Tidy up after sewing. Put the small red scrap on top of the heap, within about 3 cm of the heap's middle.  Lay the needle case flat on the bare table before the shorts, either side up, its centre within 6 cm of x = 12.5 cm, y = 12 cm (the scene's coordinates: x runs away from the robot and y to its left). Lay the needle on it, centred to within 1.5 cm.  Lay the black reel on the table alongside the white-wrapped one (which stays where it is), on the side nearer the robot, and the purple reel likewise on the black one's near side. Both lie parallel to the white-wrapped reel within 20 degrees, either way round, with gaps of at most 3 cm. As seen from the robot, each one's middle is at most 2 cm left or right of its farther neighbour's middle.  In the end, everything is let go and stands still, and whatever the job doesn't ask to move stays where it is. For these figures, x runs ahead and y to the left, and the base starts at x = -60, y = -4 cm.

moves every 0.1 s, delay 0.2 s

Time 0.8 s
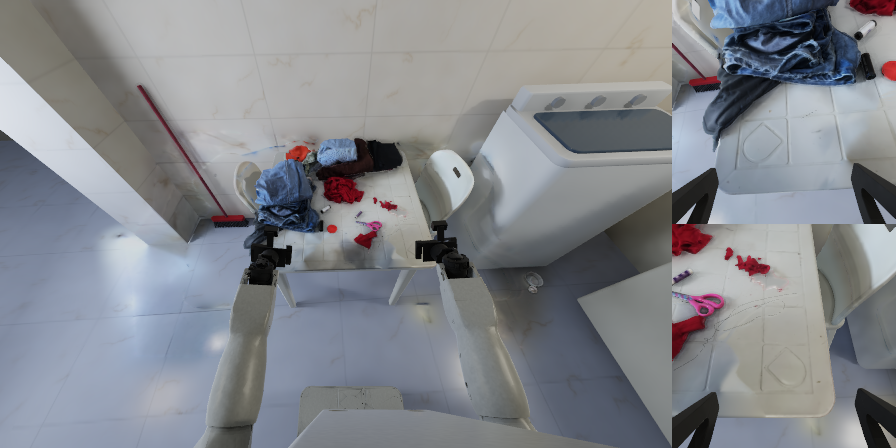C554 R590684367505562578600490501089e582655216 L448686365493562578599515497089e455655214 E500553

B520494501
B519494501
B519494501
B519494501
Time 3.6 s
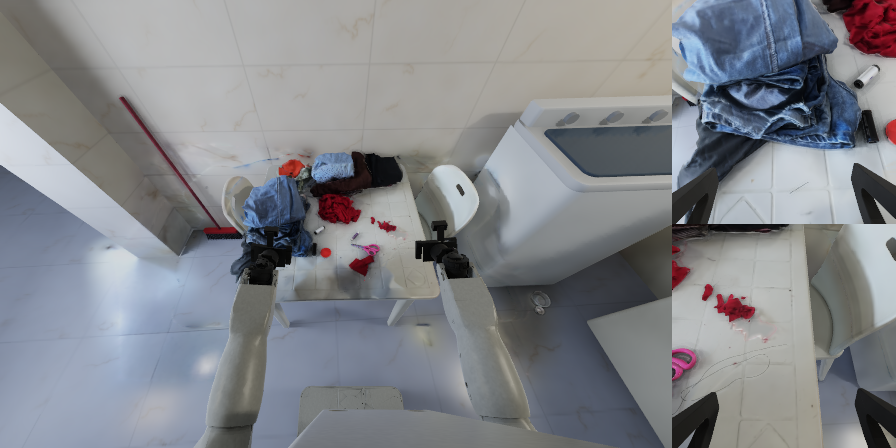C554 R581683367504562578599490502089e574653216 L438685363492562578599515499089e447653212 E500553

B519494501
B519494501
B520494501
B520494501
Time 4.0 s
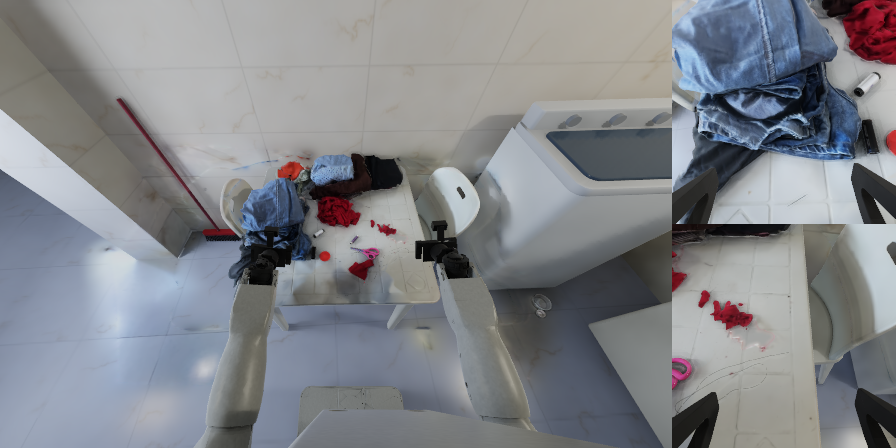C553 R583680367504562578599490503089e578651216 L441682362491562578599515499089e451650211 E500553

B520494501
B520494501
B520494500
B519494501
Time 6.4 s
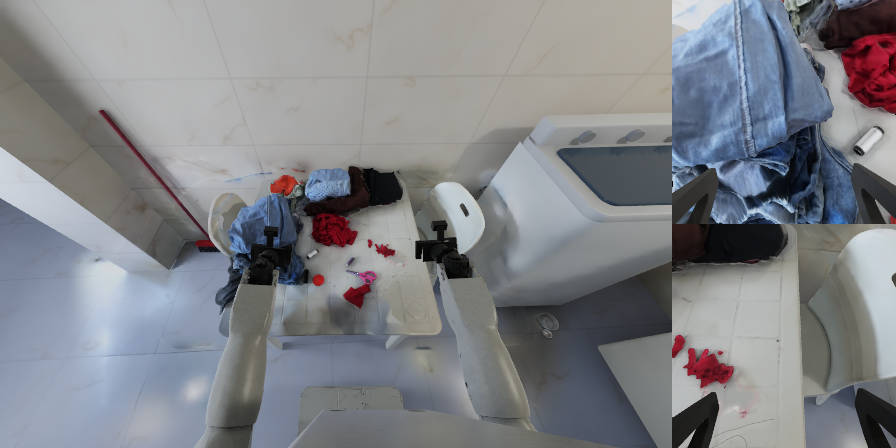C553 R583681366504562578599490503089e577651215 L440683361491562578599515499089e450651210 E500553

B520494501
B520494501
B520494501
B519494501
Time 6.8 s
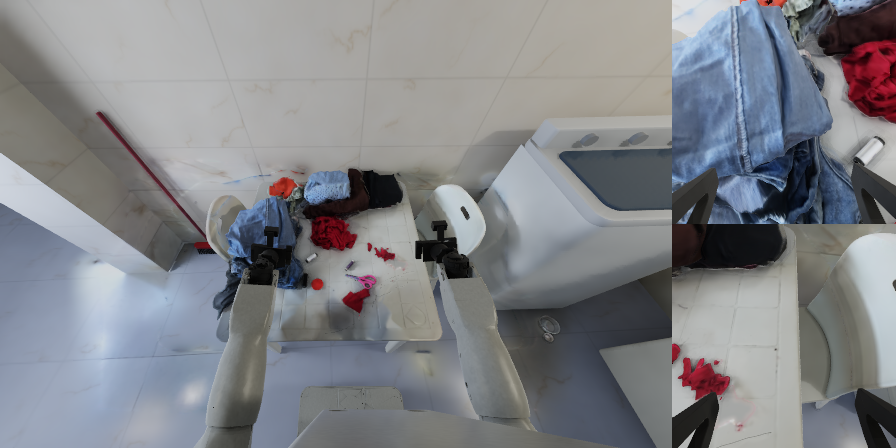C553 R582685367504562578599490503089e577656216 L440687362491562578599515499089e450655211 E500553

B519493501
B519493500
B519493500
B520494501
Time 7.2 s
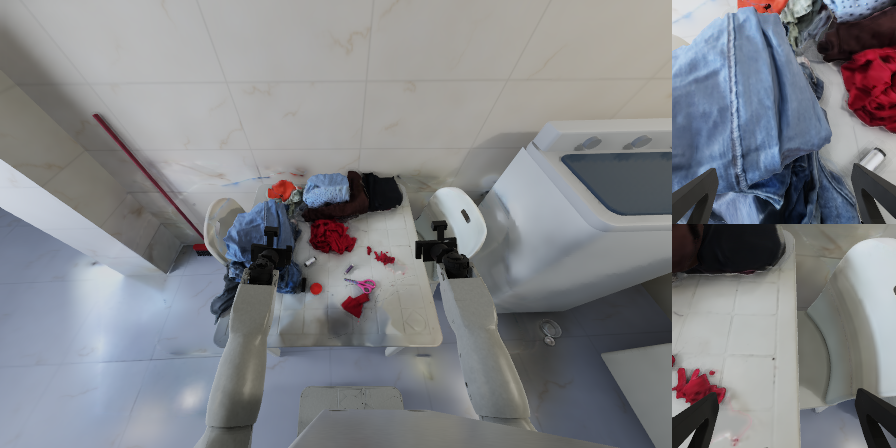C553 R586681364504562578599490503089e580652213 L443684359491562578599515499089e453652208 E500553

B520494501
B520494501
B520494501
B519494501
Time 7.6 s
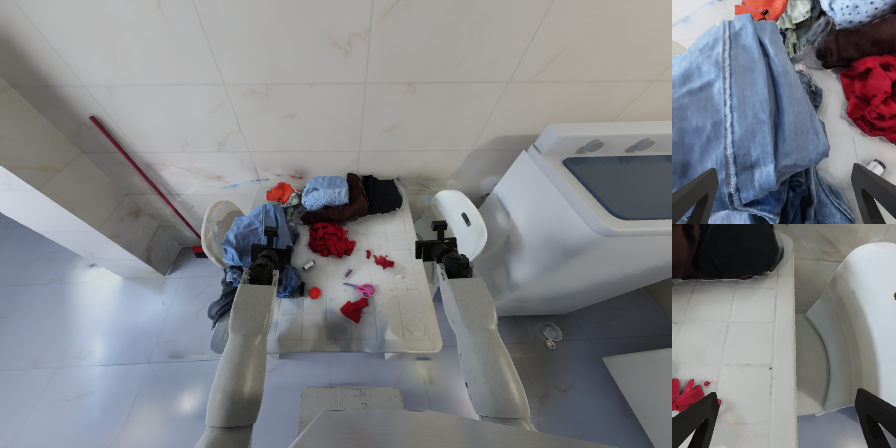C554 R584684364504562578599490503089e578654213 L441686360491562578599515499089e451654209 E500553

B519494501
B519494501
B520494501
B520494501
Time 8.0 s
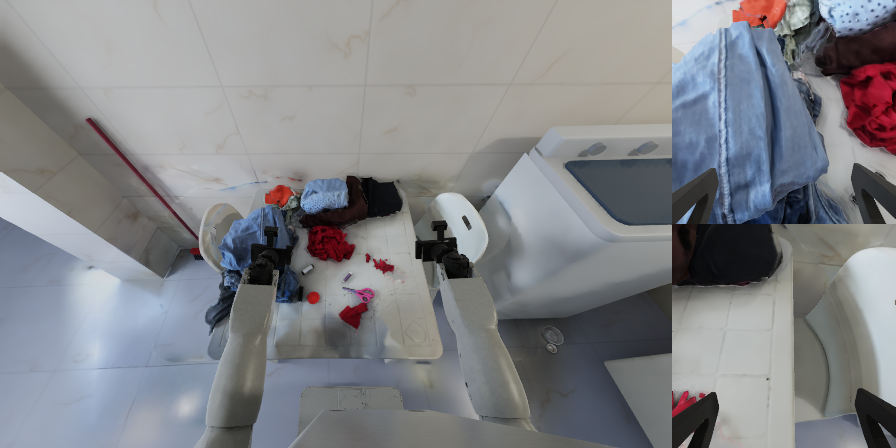C554 R584682361505562578600490501089e575653210 L441685359493562578599515497089e448653208 E500553

B520494501
B520494501
B519494501
B519494501
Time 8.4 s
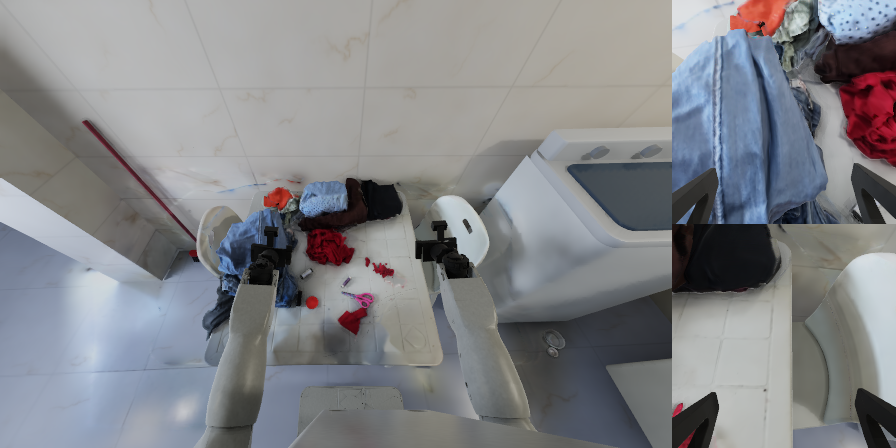C553 R585681365505562578600490502089e577652214 L442683363492562578599515498089e450652212 E500553

B519494501
B519494501
B520494501
B520494501
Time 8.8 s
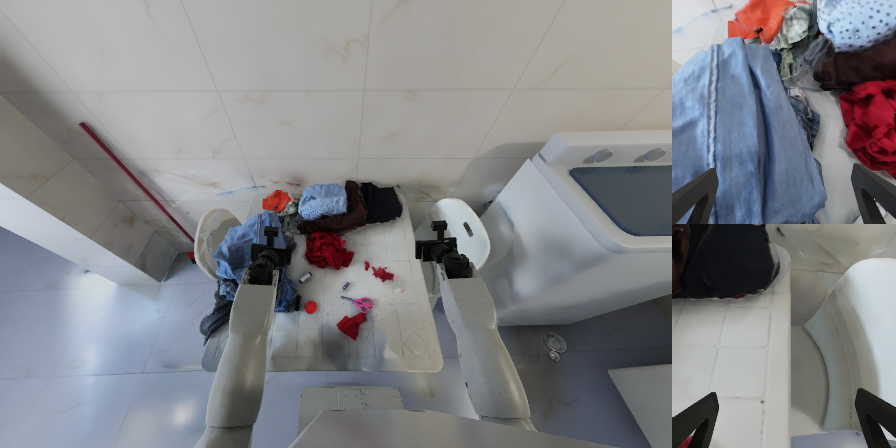C554 R588678366504562578599490503089e583649215 L446681362491562578599515499089e456649211 E500553

B520494501
B520494501
B519494500
B514495500
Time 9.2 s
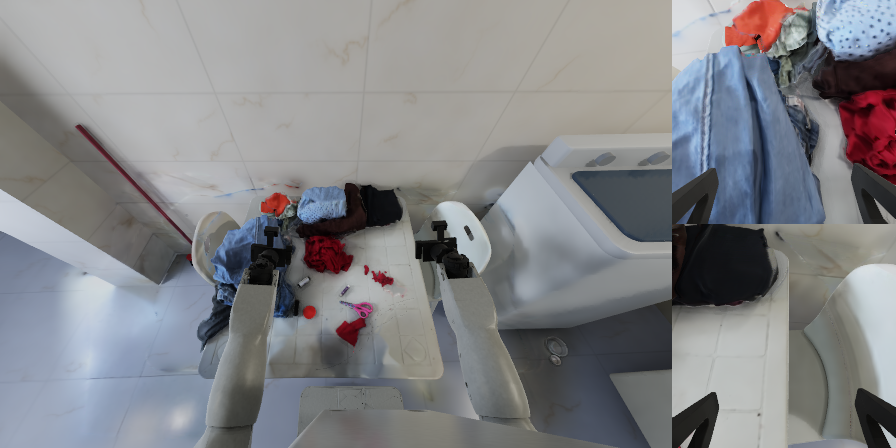C554 R583678368504562578599490502089e577649217 L440681365492562578599515499089e450649213 E500553

B510496501
B505497500
hold
hold
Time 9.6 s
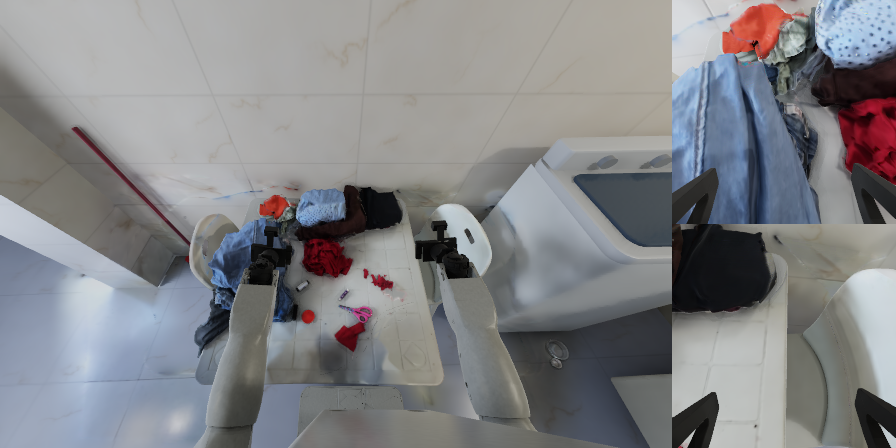C554 R584682362504562578599490502089e577652211 L442684359492562578599515498089e450652208 E500553

hold
R496502499496499502460
R491505498492498504460
R486505499488497507464
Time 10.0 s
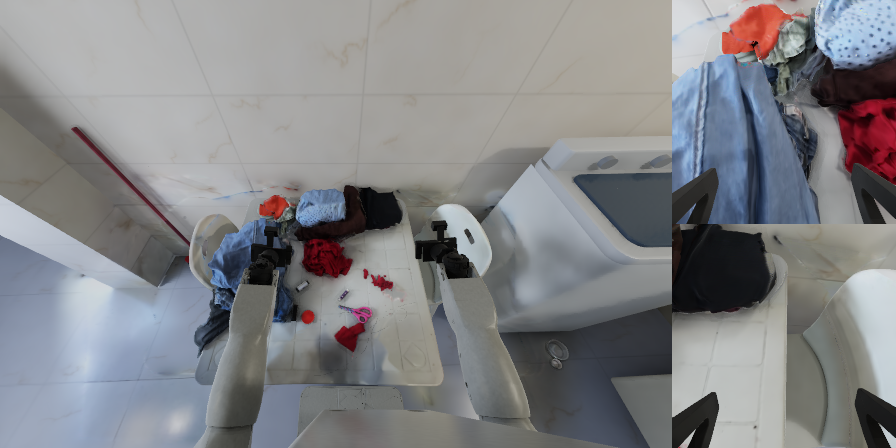C554 R584682361504564577600491502076e577652212 L441684359492562578599515498089e450652208 E500553

R482504500486496508484
R483510495482496508500
R488502501490497505500
R492507497486496505500e612469532
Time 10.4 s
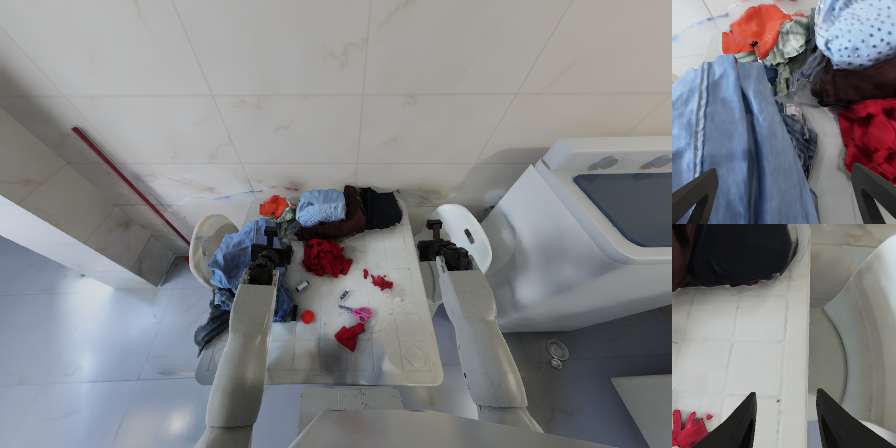C554 R576685361493576565600503508039e582651217 L441684359492562578599515498089e450652208 E500553

R495513493480495507500e619457545
R489516491474494509500e620445559
R483518489470493511500e613437571
R484522487466492512500e603430579
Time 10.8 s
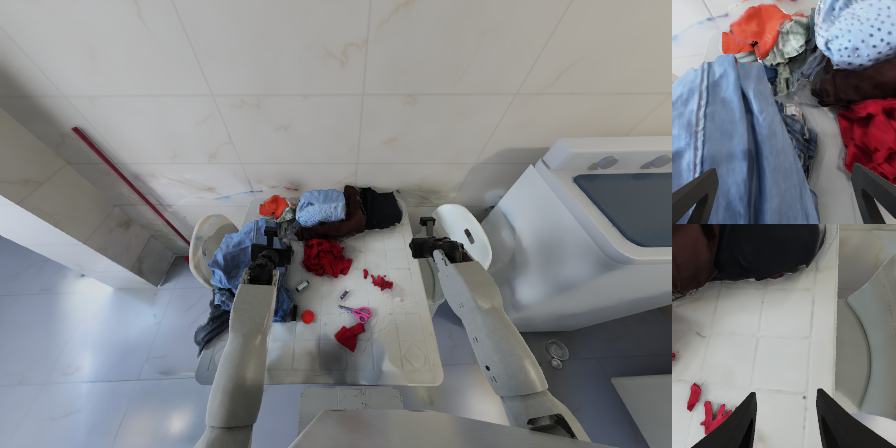C554 R569685361484579559599511512039e599647224 L441684359492562578599515498089e450652208 E500553

R485528484466496507500e581436578
R485532484467499502500e556446573
R489530486472501499500e537456563
R485532487476503495500e515470553
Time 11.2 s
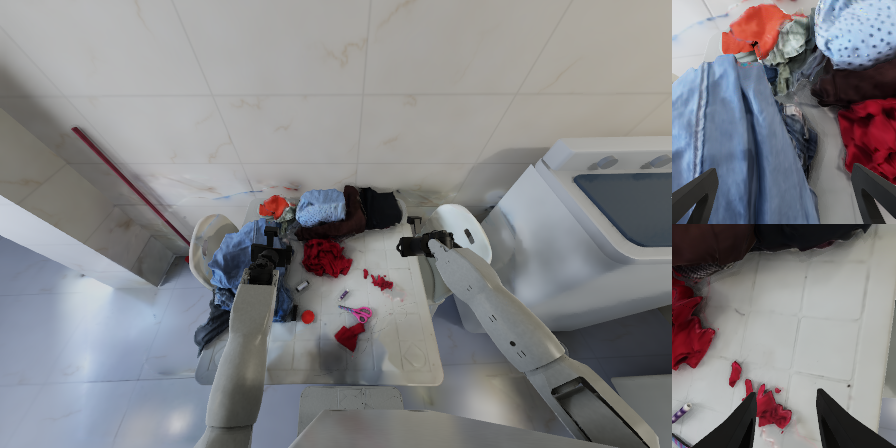C554 R559690359473587540596522516039e614638237 L441684359492562578599515498089e450652208 E500553

R479532490481504492500e496482545
R472529494487505491500e481493537
R475515501494503494500
R471511502497502496500
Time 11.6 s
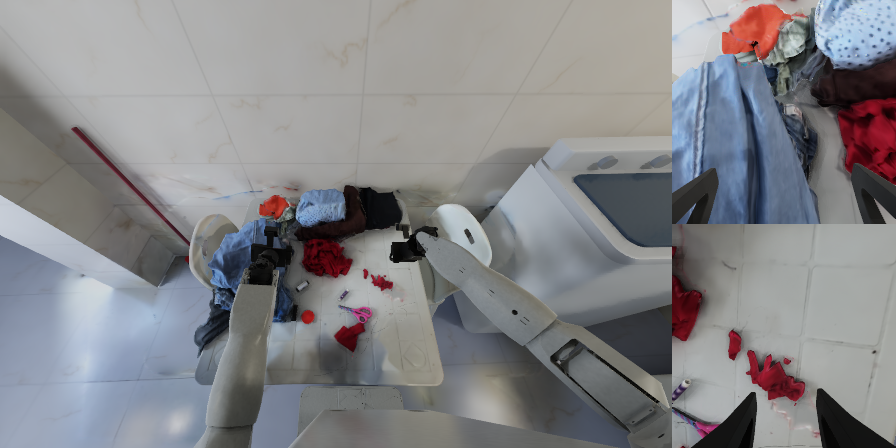C554 R553703354482597519598517507039e617632250 L441684359492562578599515498089e450652208 E500553

R472516499496503495500e477500520
R470523496495504493500e474498523
R474512499496502496500
R478506505498502496500
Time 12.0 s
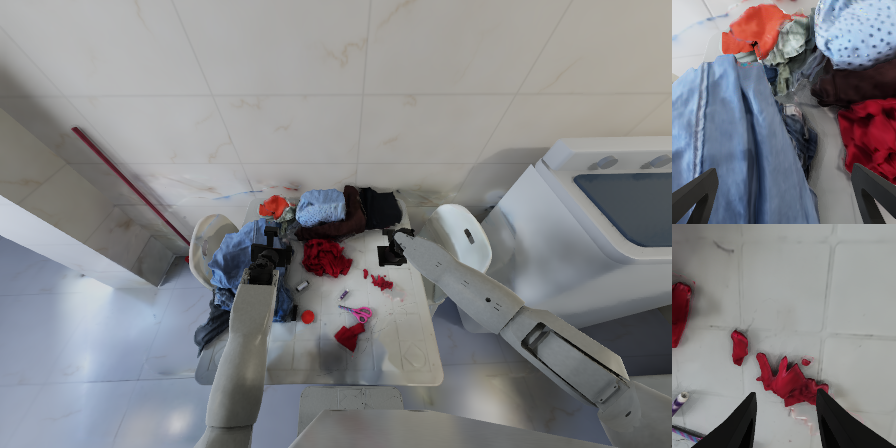C554 R542711351490599512600509503039e608632258 L441684359492562578599515498089e450652208 E500553

R479509503498502496500e482495519
R482514499497502496500e485492521
R485510500497502497500
R488503506499502497500
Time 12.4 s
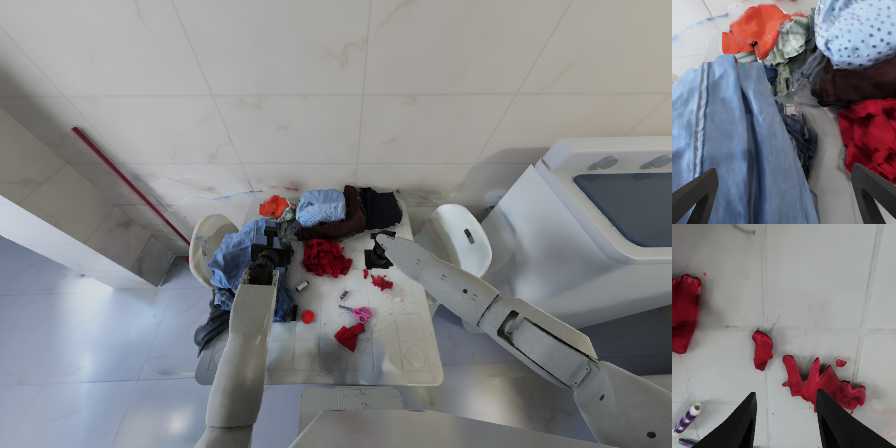C554 R534716350496600508600504501039e601631264 L441684359492562578599515498089e450652208 E500553

R491501505
R495502504
R499504504e503489513
R500508501e505487515
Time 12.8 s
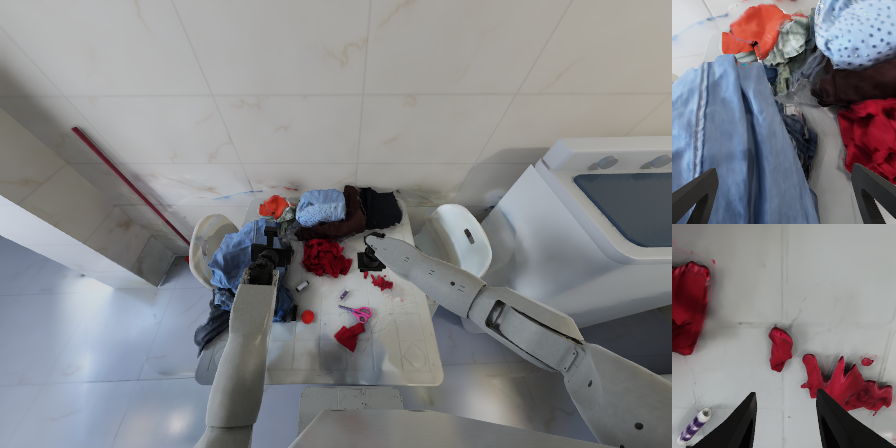C554 R530717351499600507600501500039e598629270 L441684359492562578599515498089e450652208 E500553

R502505505
R504501511
R501503506e501490512
R499503501e502491510
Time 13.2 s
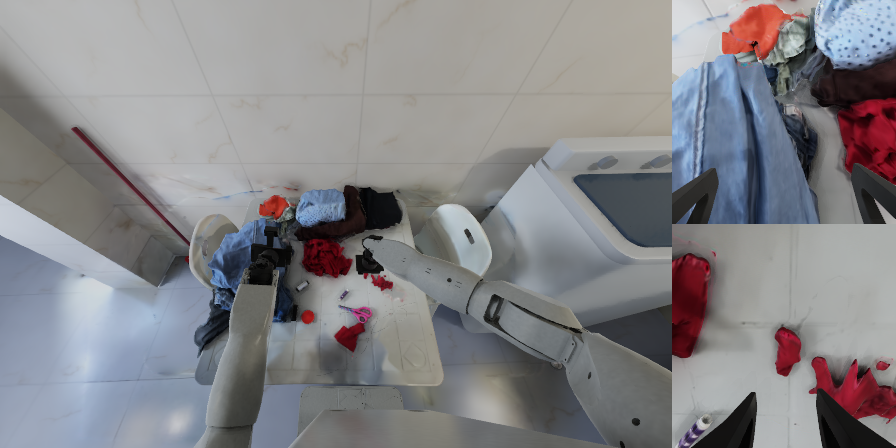C554 R530720351499600507600501500039e598626273 L441684359492562578599515498089e450652208 E500553

R500500502
R502496507
R501498504
hold
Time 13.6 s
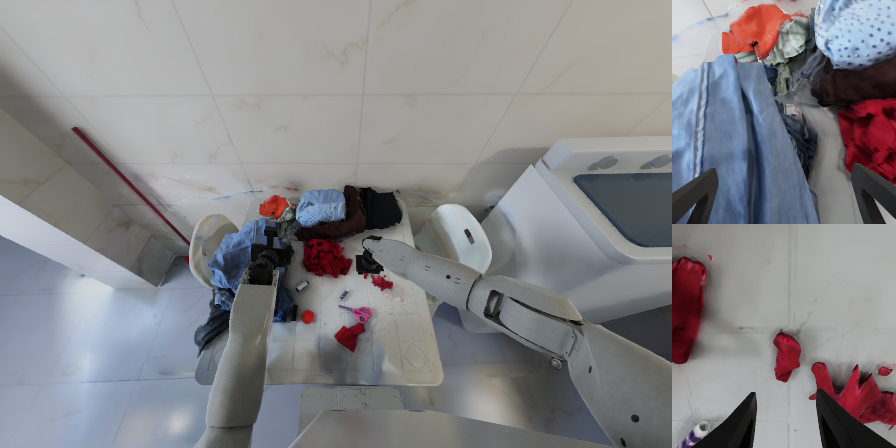C554 R529722350499600506600501500039e598624275 L441684359492562578599515498089e450652208 E500553

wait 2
R500503508
R500507514500498500500
R500509513
R495508507e491492513
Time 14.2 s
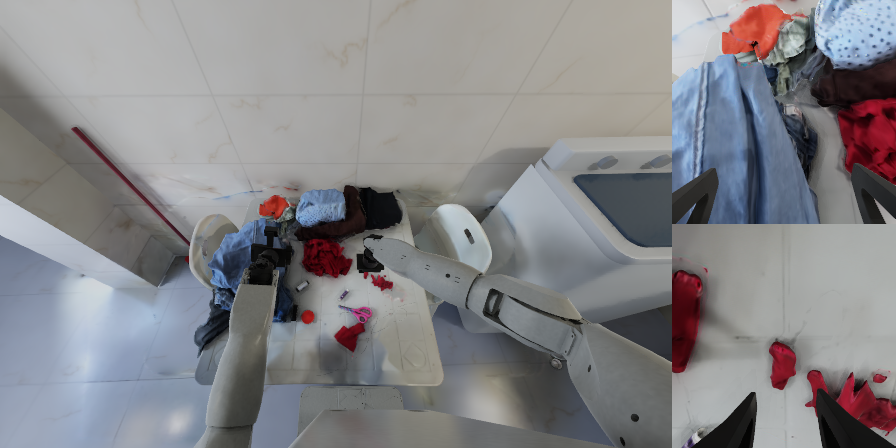C554 R531724353500600507600500499039e597624276 L441684359492562578599515498089e450652208 E500553

R496510501e493492511
R498510503
R499506506
R499506503
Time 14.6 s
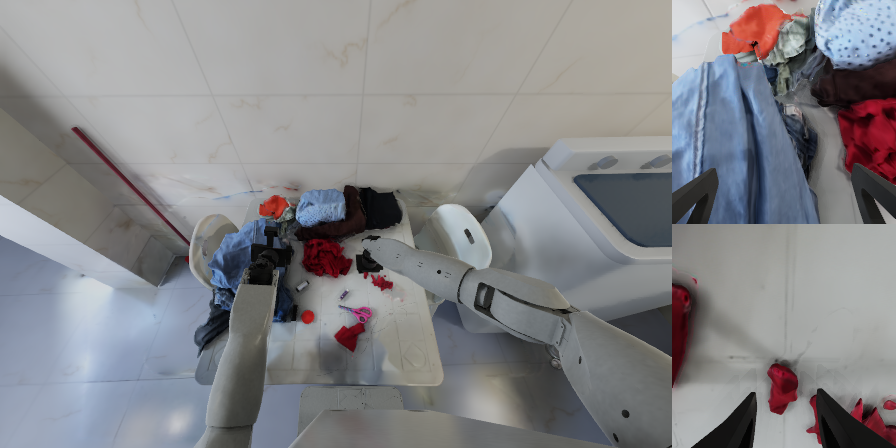C554 R531728355499600507600501501039e593622279 L441684359492562578599515498089e450652208 E500553

R497506499
R497505499e498494506
R498504500e499493507
R499501502
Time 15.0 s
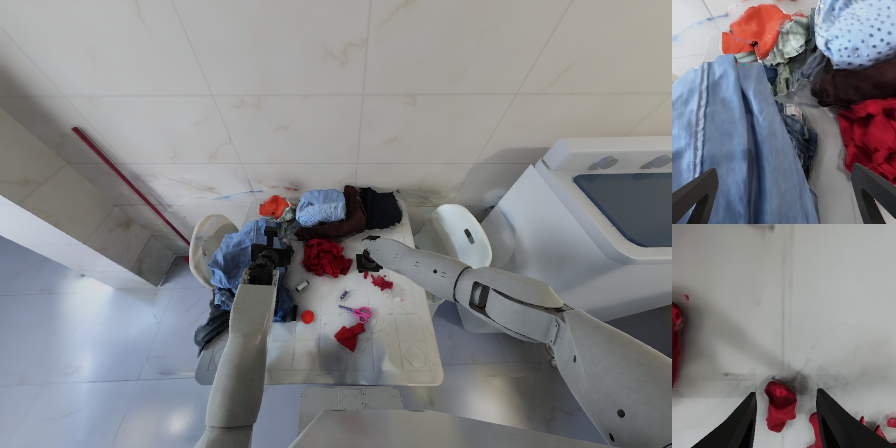C554 R530731355500600507600500501039e592622280 L441684359492562578599515498089e450652208 E500553

R499501503
R499504499
R497504498
R497503498
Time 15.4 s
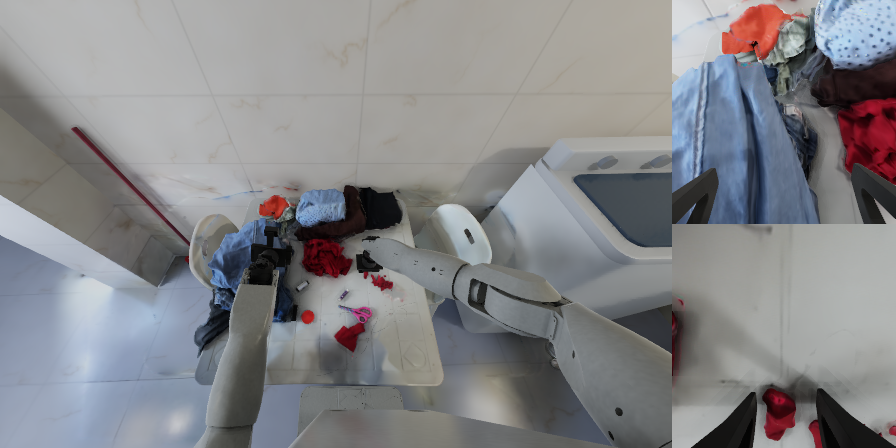C554 R531731356499600507600501501039e591621282 L441684359492562578599515498089e450652208 E500553

R497503498500500501495
R497502498500500501495
R497502498500500501492
R498503497500500501492
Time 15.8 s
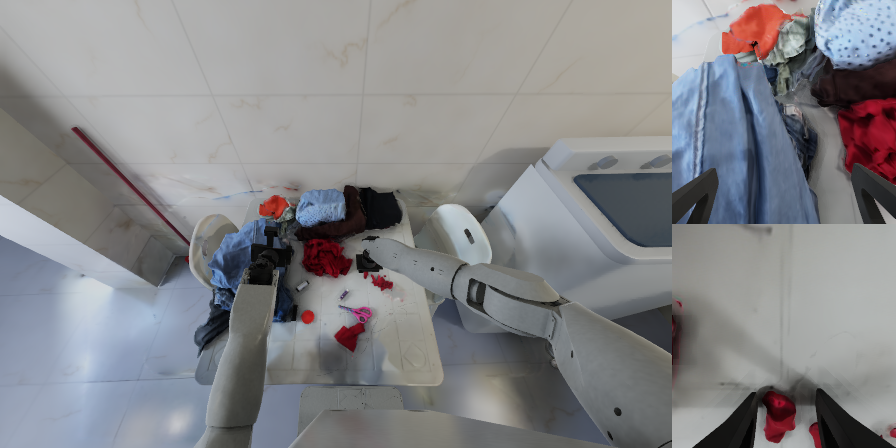C554 R531731356500600507600500501035e591621282 L441684359492562578599515498089e450652208 E500553

R498502497500500501492
R498502497499500500492
R499502497499500500492
R499502497500500500492
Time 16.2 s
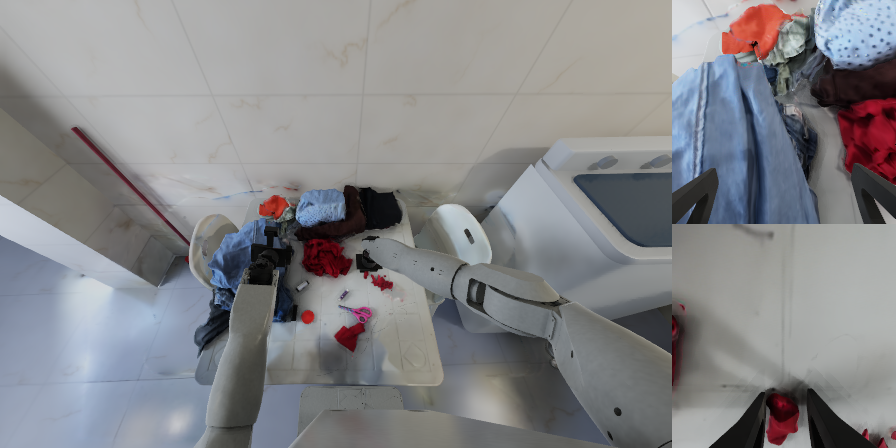C554 R530731356499600508600501501024e590621282 L441684359492562578599515498089e450652208 E500553

R501502497500500500492
R501502497499500500492
R501502497499500500492
R501501498500500499493
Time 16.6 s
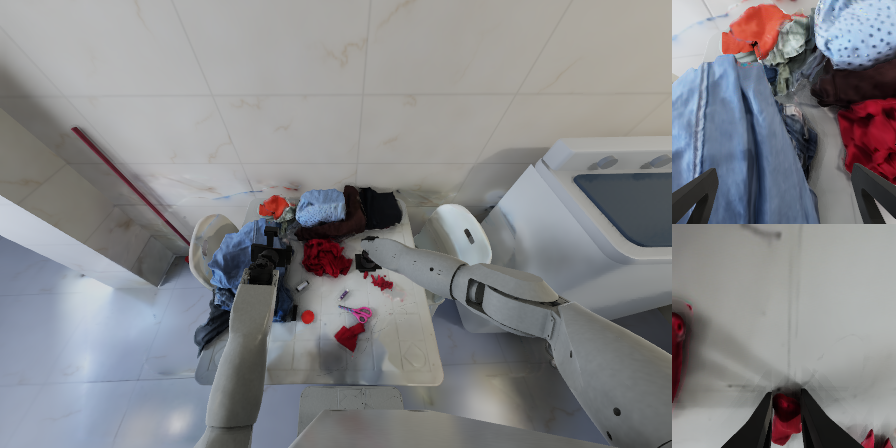C554 R529731356499600508600501501017e590621282 L441684359492562578599515498089e450652208 E500553

R502501498500500499495
R501501498499500500495
R501498498499500500506
R501495498
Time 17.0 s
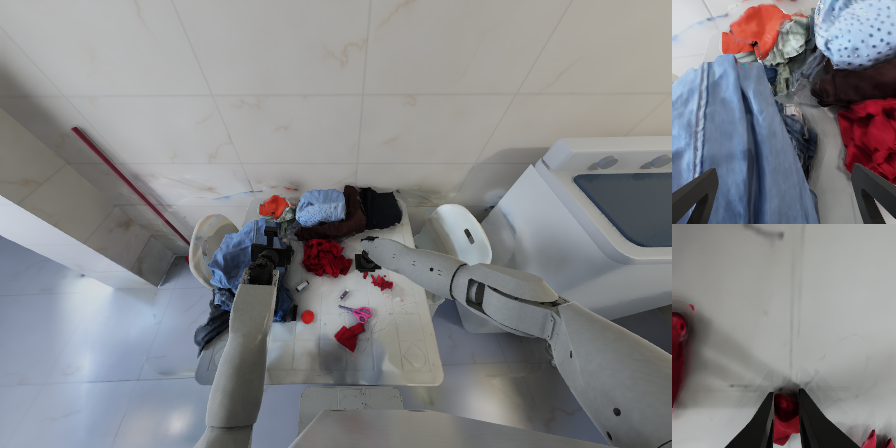C554 R529731356499600508600501501016e590621281 L441684359492562578599515498089e450652208 E500553

R500491498
R501488502
R500483506
R500478510
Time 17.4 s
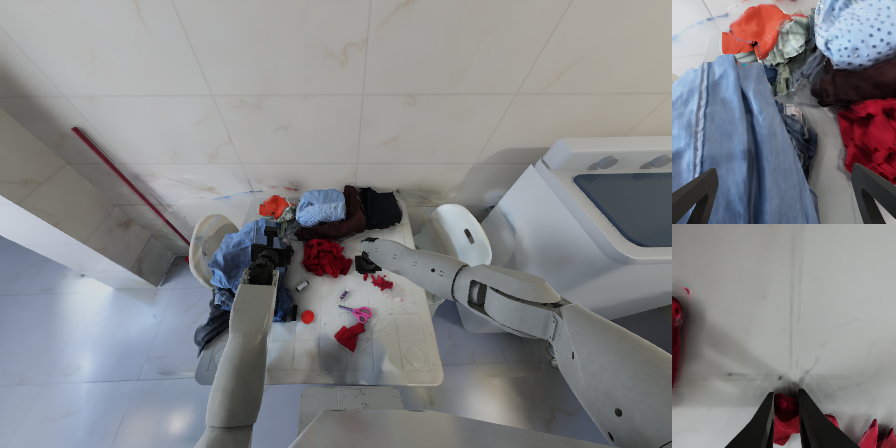C554 R530731353499600506600501501016e592621281 L441684359492562578599515498089e450652208 E500553

R501471510
R504466510
R517471503
R529479496e539485497
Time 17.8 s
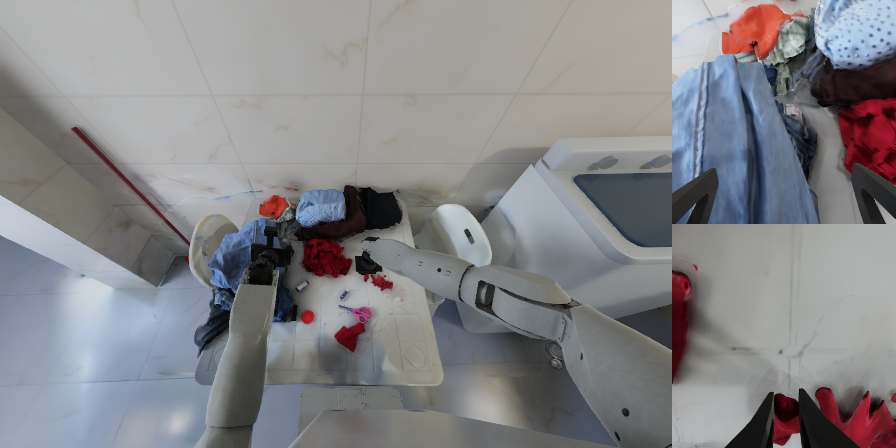C554 R529725351499600505600501501016e598620280 L441684359492562578599515498089e450652208 E500553

R529486496e534487497
R530491496
R523490499
R517490498
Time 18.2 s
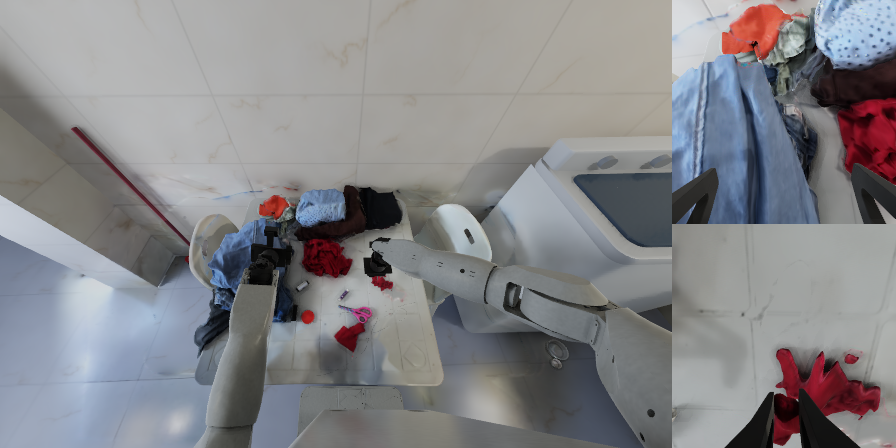C554 R540722346500600504600500501016e609616278 L441684359492562578599515498089e450652208 E500553

R513492501
R507498503
R504502507
R501502508
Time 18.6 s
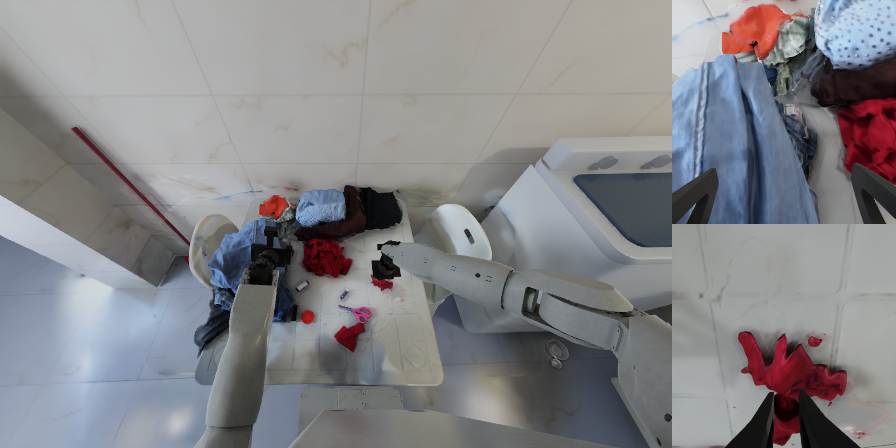C554 R545722343499600505600501501016e614616276 L441684359492562578599515498089e450652208 E500553

R501501509
R499500509
R497497510
R498498510
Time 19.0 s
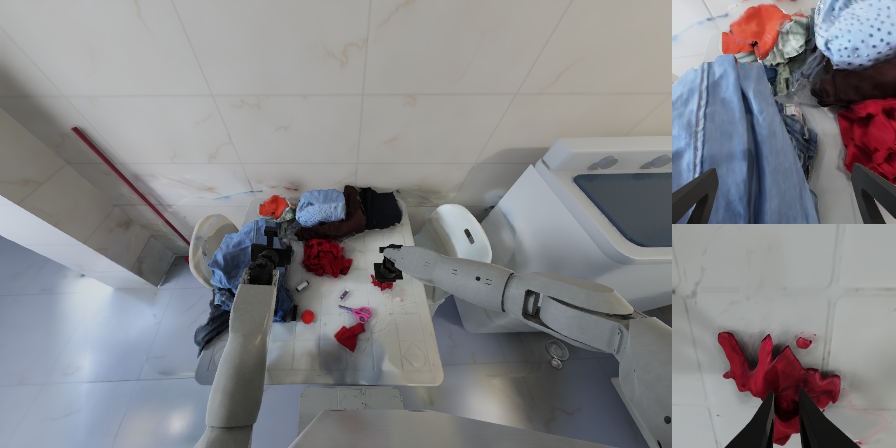C554 R546725342499600505600501501016e614616275 L441684359492562578599515498089e450652208 E500553

R498499511
R498497511
R497495510502500500519
R497493510502500500519
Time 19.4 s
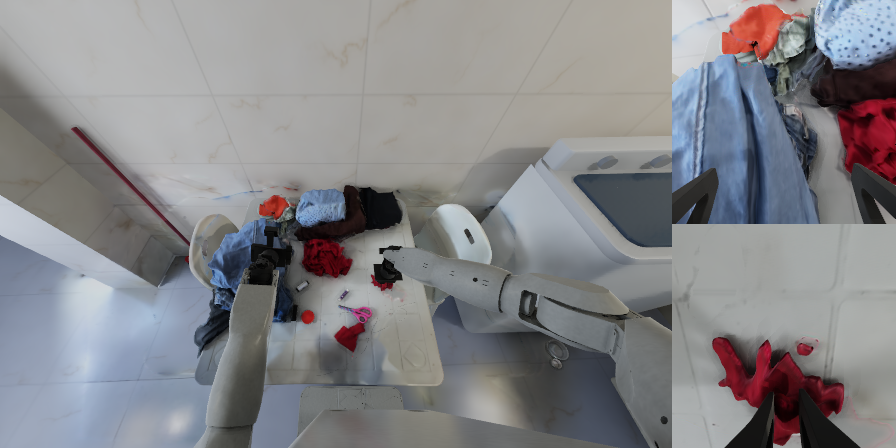C554 R547728342499600505600501501016e613617275 L441684359492562578599515498089e450652208 E500553

R497492511503500501513
R497492511
R498492510
R499494507
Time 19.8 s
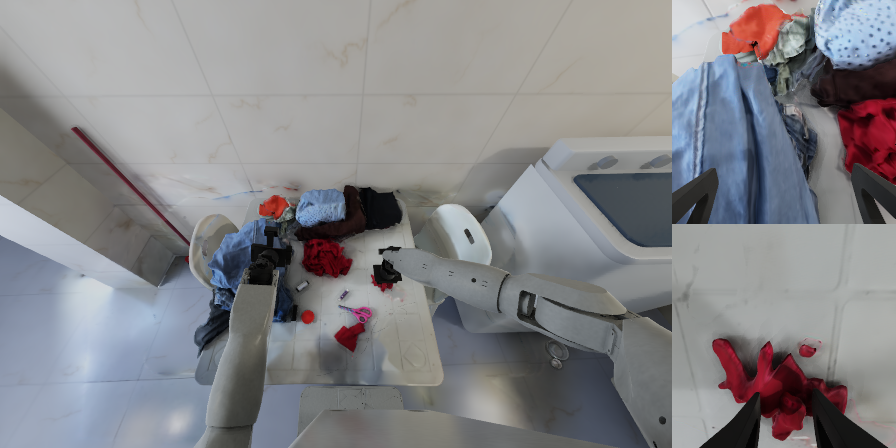C554 R546728343499600506600501501033e613617275 L441684359492562578599515498089e450652208 E500553

R499495506
R499496505
R499498502
hold
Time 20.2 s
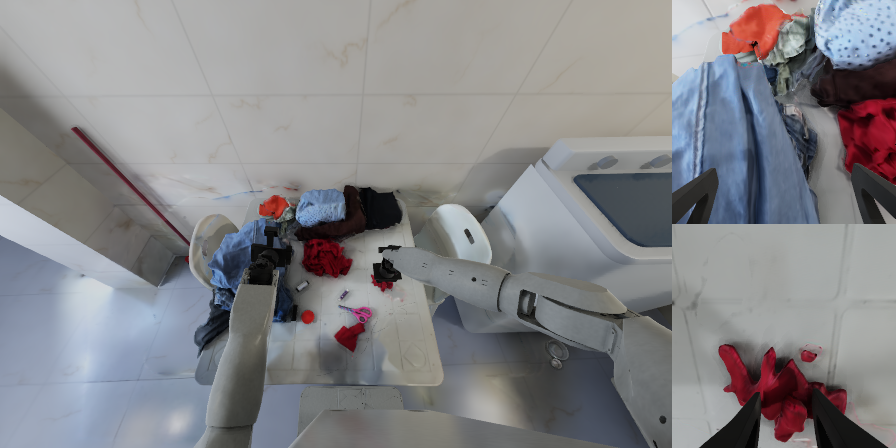C554 R546727344499600507600501501033e613617275 L441684359492562578599515498089e450652208 E500553

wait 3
R500494500 L502501497497502499486
R500487500 L504501493494505498486
R501479501 L506501489490508496492
R503474502 L506500487489510496500
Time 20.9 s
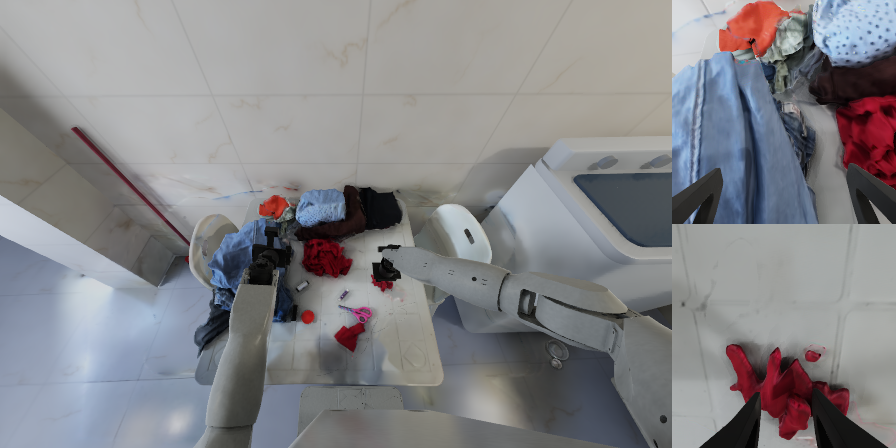C554 R545725343498600507600502502033e614616275 L443685357495566575599513495074e448652208 E500553

R510470498503499500540 L505500486488511496500
R515467491507497500540 L506500486488511496500
R515477491506498500540 L502498492492507498500
R521482487507498499524 L501497493493507498500
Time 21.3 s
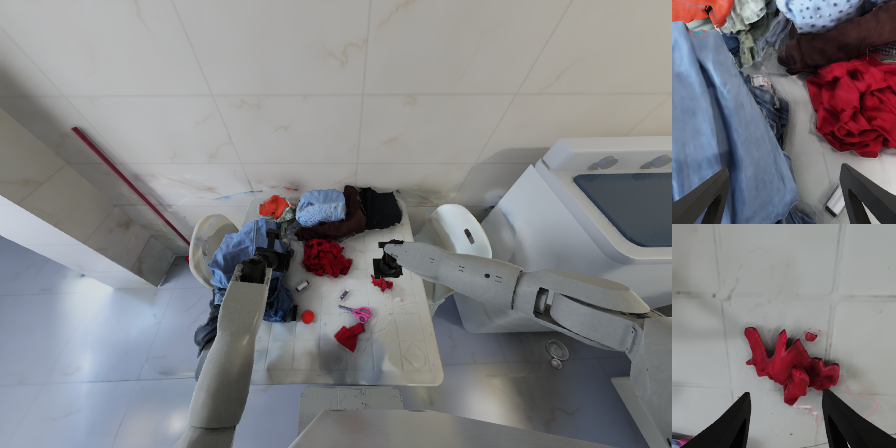C554 R545713343497599512600503504066e621612274 L447687351511578562598503479074e438650208 E500553

R523481484510497499513 L503499490491508497500
R516479479509495501500 L501500487489510497500e393451526
R523481479509496500500 L498501483485512497500e389441534
R526478480511496500500 L499503478482514496500e388431542
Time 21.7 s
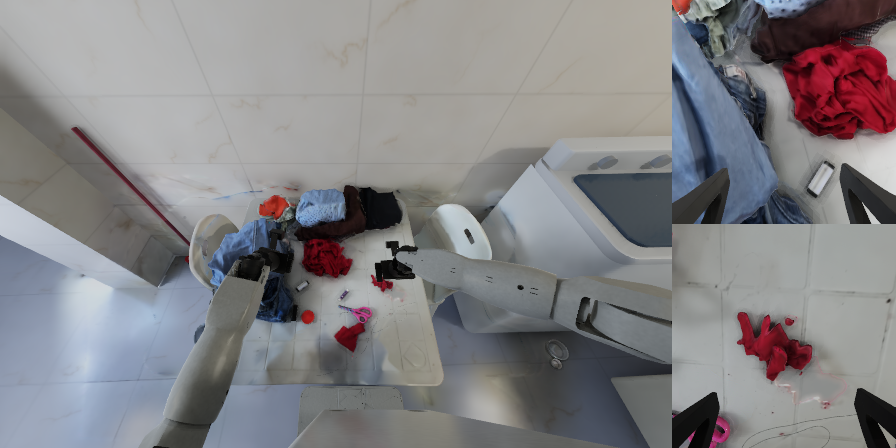C554 R551704338496597524600502509089e633607268 L451686349519580557596497472074e422645212 E500553

R518483484507497501500 L497504478483513496500e403434539
R515490487504498500500 L496507474480514496500e409430544
R512492492505499500500 L494509471477516495500e414425549
R504493493503499500500 L496512467477518497500e424426550
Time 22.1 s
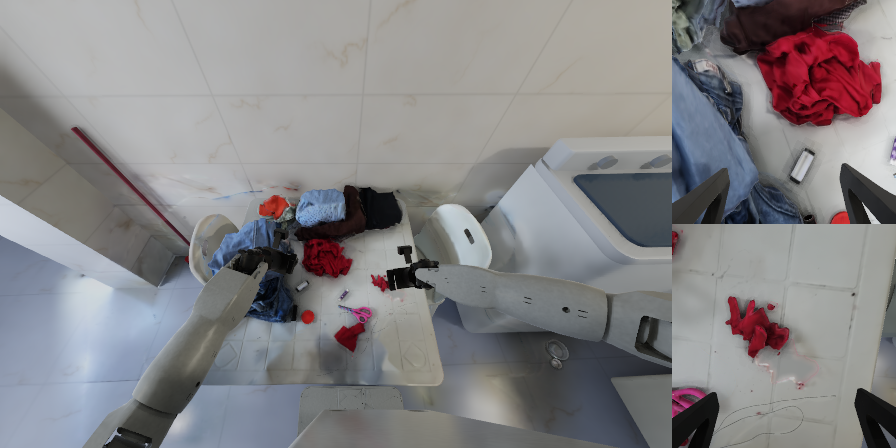C554 R559698333495594534599501513089e644602260 L456687346528584546592490462074e404635219 E500553

R502499494 L496513464478519499500e434428550
R503502498 L496517462483518504500e449440542
R502501500 L497521461487517509500e463452533
R502501499 L499522463492515511500e474464525
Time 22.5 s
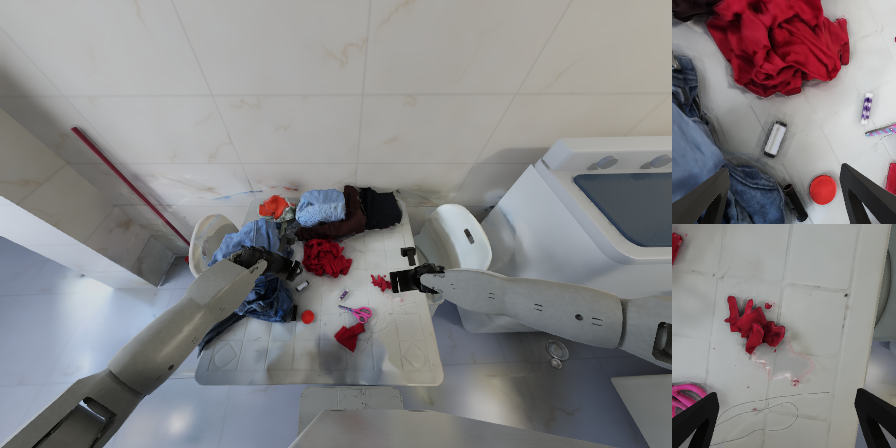C554 R559696331493593537599501514089e646601258 L460691337536590526584481450074e389622229 E500553

L503522467495513512500e486477519
L508520474498512511500
L511516482501510508500
L515516483501510507500
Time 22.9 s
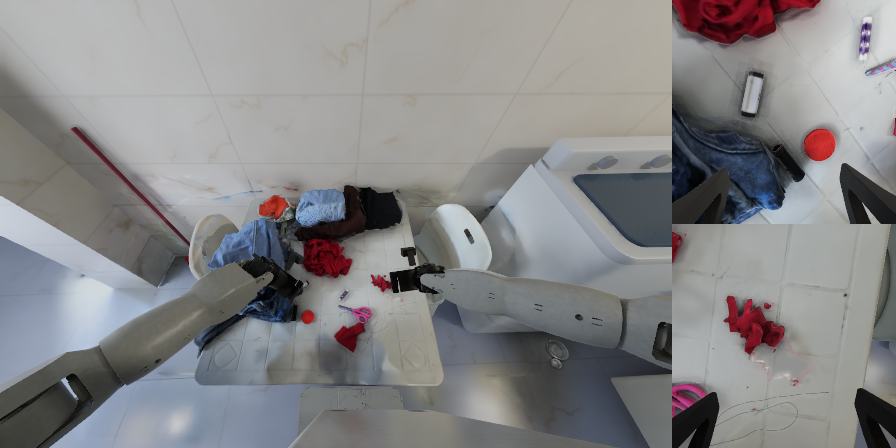C554 R559696331494593537599501514089e646601258 L461702322526596511577487437074e382613237 E500553

L516518480500510508500e503495520
L516518480499510508500e504493523
L511506495501506504500
L509503502502504503500
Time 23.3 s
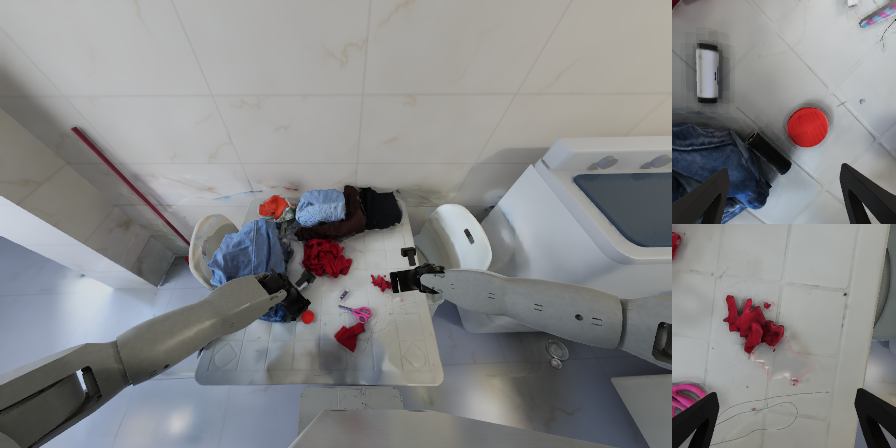C554 R559696331494593537599501514089e646601258 L466712310516598506568494427074e383612241 E500553

L506506498501504504500
L508511490500505504500e504496516
L509510490499505503500
L506504500501503502500
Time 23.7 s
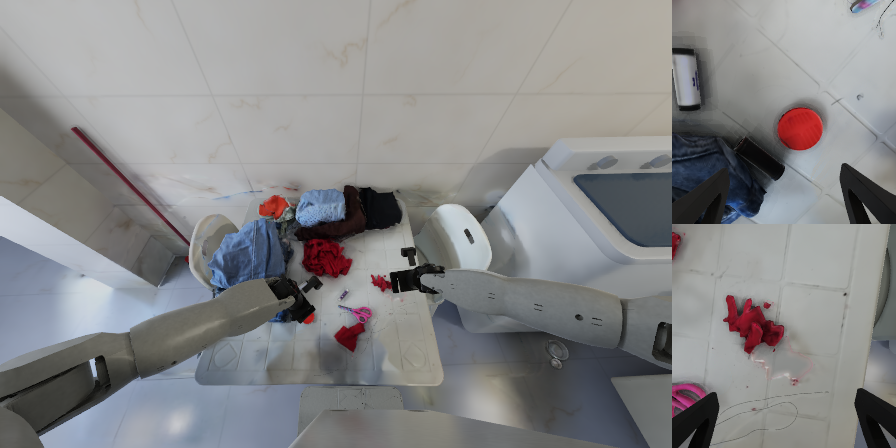C554 R559696331494593537599501514089e646601258 L468715308512599506563497423074e385611246 E500553

Re500503496 L503502506
Re500503496 L502505503e501493514
L501507500e501491517
L501505503
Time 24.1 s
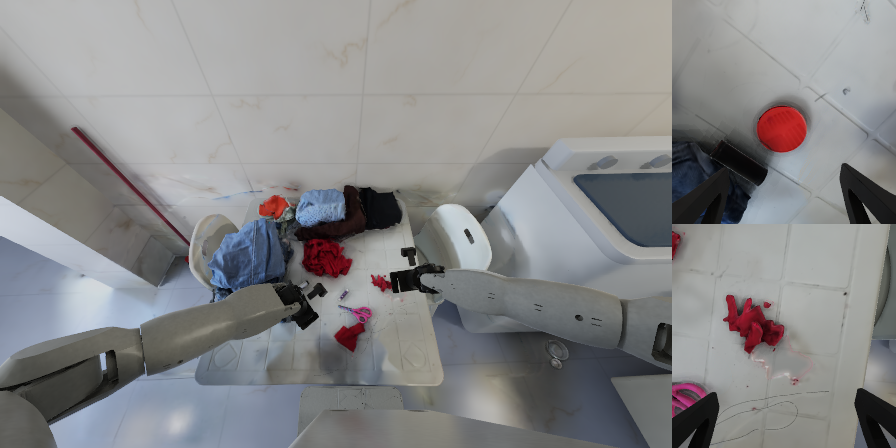C554 R559696331494593537599501514089e646601258 L470717307510599507562499421074e386611249 E500553

R500498502 L501502510
R500498502 L502502508
R500499502 L502503502e502496508
L502501501e501495508
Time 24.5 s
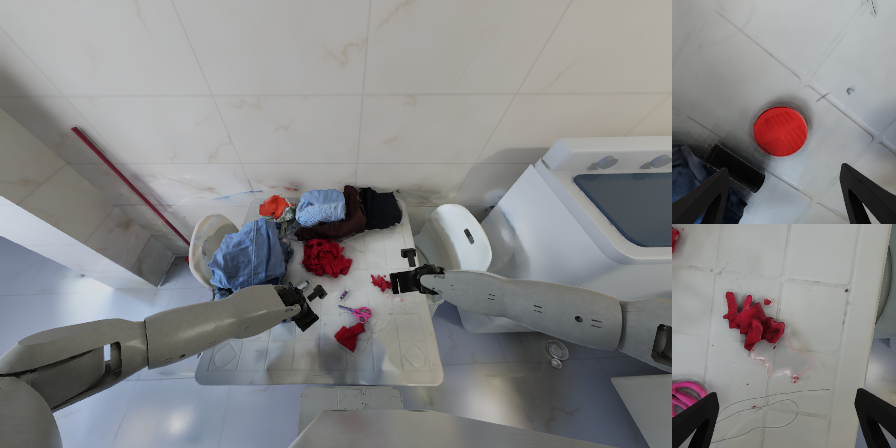C554 R559696330494593537599501514089e646602257 L470720307510599507562499421074e386609252 E500553

L501498503
L501496508
L501497505
L501499502
